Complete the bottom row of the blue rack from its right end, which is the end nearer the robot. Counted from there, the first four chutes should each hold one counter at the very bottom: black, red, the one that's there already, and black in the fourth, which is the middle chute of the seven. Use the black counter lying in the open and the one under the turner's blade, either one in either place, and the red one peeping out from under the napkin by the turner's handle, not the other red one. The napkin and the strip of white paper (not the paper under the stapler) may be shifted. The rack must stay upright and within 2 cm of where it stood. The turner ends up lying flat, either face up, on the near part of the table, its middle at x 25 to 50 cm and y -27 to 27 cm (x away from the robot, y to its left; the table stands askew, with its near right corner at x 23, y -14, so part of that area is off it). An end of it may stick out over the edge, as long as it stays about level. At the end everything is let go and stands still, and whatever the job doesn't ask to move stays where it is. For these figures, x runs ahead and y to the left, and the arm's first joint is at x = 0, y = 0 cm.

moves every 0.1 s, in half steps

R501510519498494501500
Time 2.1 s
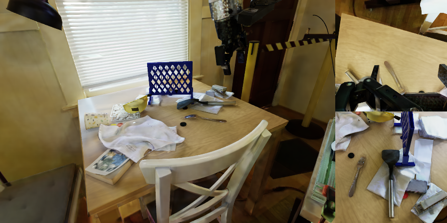C529 R555549394527596506429524434089e646449352

R501522538498488504500
R501536562496482505500
R501546584496476508500
R500552594496474508500
R501554595496472508500
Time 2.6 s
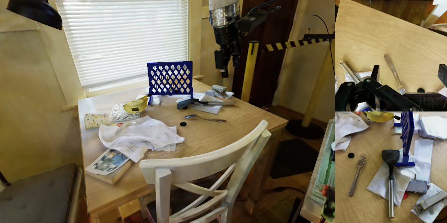C529 R556555404523597506436519426089e644449355

R501554595494472506500
R500552594494470506500
R498536569498478504500
R498536569499478506500
R496538573497476507500
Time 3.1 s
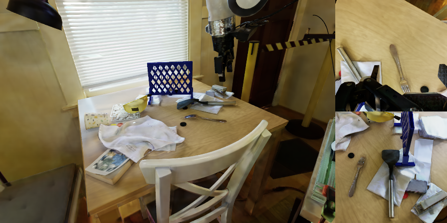C529 R556564418518598505446515417089e640450361

R497544586497472507500
R501534569499480506500
R500538572497480507500
R496538577497476507500
R496542587497472507500
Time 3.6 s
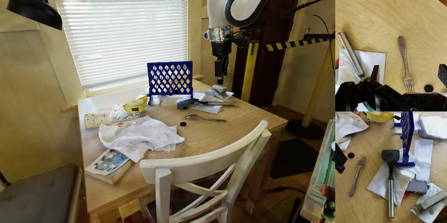C529 R556570428514599505456511411089e637451366

R496532570498480504500
R494536574498478504500
R491538580497476507500
R490542593497472507500
R492532575497480507500
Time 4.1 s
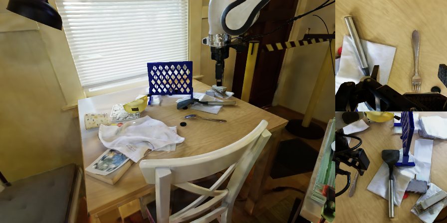C529 R557578442509599504469507405089e633454375

R492536578497480507500
R489538580497478507500
R488544590496474508500
R489534573497480507500
R490536574496480508500
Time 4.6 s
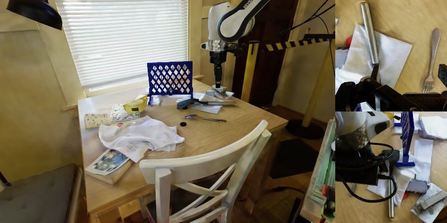C529 R558584453507600503480505402089e629457383

R486534569496480508500
R485530568496480508500
R486528562496484508500
R486524555496486508500
R485516539496490508500
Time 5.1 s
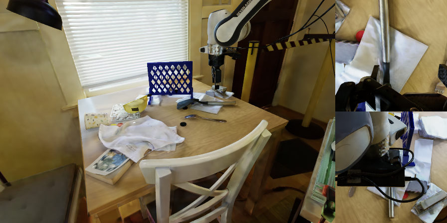C529 R558590463504600502490502400089e627461390

R485512534496492508500
R484510530497494507500
R486508529497494507500
R487508528497494507500
R488508529497494507500
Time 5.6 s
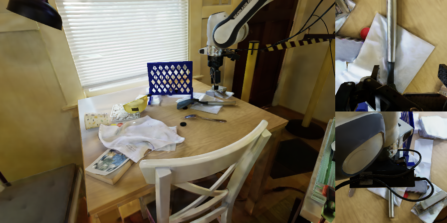C529 R558593467503600501495501400089e626464394

R488508529497494507500
R487508528497494507500
R487506521497496507500
R487502516499498506500
R486500512499498506500
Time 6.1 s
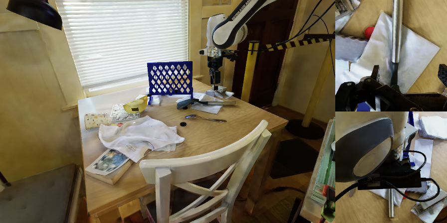C529 R558594470503600500497500400089e625465396

R487498509499498506500
R487496509499498506500
R488496508499500506500
R491498508
R494500506
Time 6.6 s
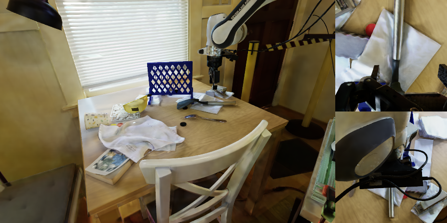C529 R556594471501600500497500400089e625465397

R497500502
hold
hold
hold
hold
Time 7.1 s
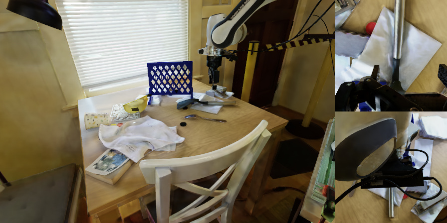C529 R556594471500600500497500400089e625466397

hold
hold
R499516503500500500478
R496534505500502500478
R491562508500504500460
R489584512500506500471
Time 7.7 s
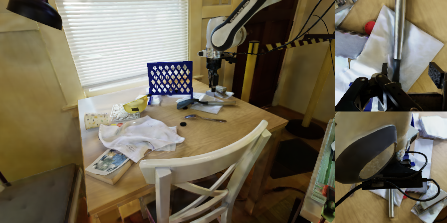C529 R556597471499600499497499400065e624467398

R489586512502506499481
R491582516502508499492
R491570516502508496500
R494558516504506495500
R496542515504506495500
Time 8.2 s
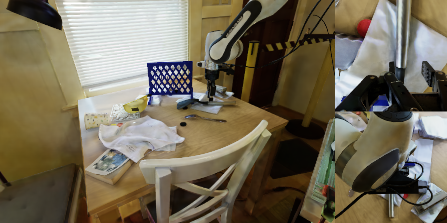C529 R554612472498600497495497400046e620474405

R497534514506504494500
R499528510506502494500
R501524509506502494500
R501524509506502494500
R504520509506502494500
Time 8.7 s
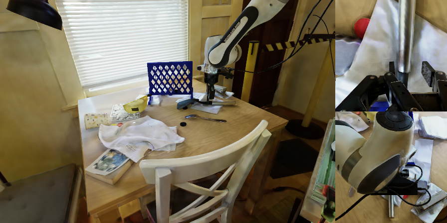C529 R553617472497600497494497400046e619477408

R504520509507502493500
R504520509507502493500
R503518508507502493500
R503512508506500494500
R503508508506500494500
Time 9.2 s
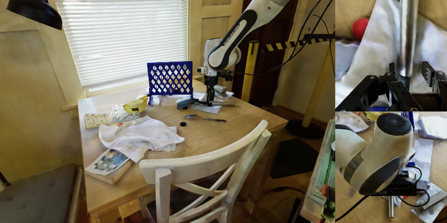C529 R553619472497600497493497400046e618479409

R503504508506500494500
R504502507506500494500
R504502507506500494500
R504502507506502494500
R502502503
